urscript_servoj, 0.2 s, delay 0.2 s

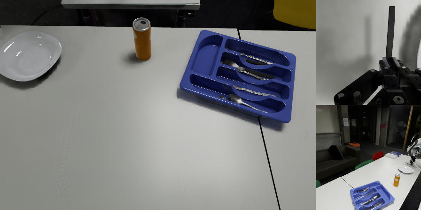R joints -33 40 -19 -101 22 137 -44, 414 -507 66, 2 2 -100, 34 94 3, 9. Camera 927 94 596, -45 1 -89, 0 100 1
servoj([-0.5822, 0.7013, -0.3358, -1.7693, 0.3755, 2.3992, -0.7730])
rq_move(228)

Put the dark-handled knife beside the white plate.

servoj([-0.6018, 0.7778, -0.3097, -1.7313, 0.3832, 2.4343, -0.7944])
rq_move(255)
